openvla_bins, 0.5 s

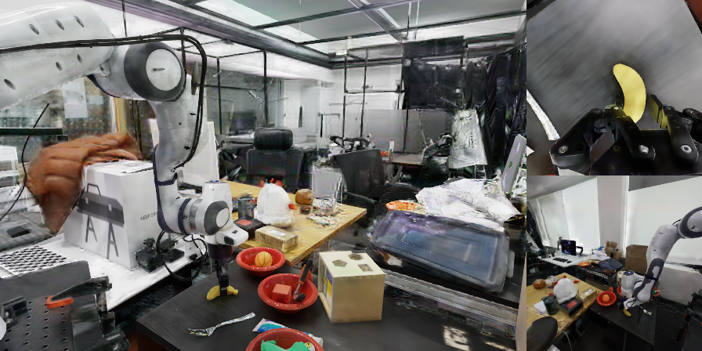R -129 355 935, 1 98 20, -27 -19 94, 41. Camera 557, -1 -98 -21

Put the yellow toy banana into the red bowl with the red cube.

128 128 127 128 128 128 1
